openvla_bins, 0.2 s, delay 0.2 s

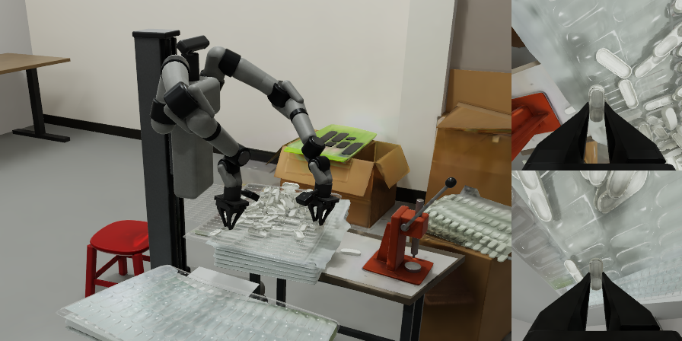R -87 177 1739, -11 97 24, 70 24 -67, 18. L 209 169 1797, -10 96 24, -68 -25 69, 23. Camera 899, 0 -94 -34

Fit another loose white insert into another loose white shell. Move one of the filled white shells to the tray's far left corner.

142 123 132 131 120 125 32 134 119 147 127 119 124 43
